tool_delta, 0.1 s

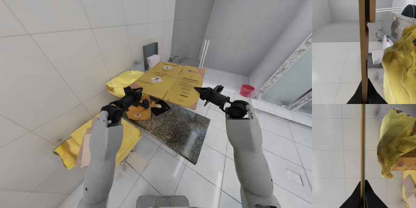R 227 305 438, -65 0 76, 0 100 0, 4. L -84 304 432, 49 2 87, -1 100 -2, 3. Base. Camera 830, 0 70 72, 100 0 0

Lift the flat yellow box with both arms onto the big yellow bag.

R500500500500500500496 L500500500500500500497 B510500510
